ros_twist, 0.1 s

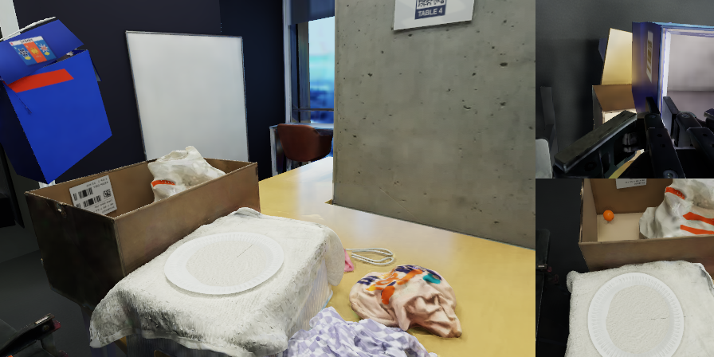R 486 564 517, 27 8 -96, 96 5 27, 11. Camera 173 -404 481, 81 52 -27, 53 -85 -4

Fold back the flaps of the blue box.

twist: {linear: {x: 0.017, y: 0.001, z: -0.238}, angular: {x: -0.07, y: 0.31, z: 0.03}}
gripper: {position: 0.000}
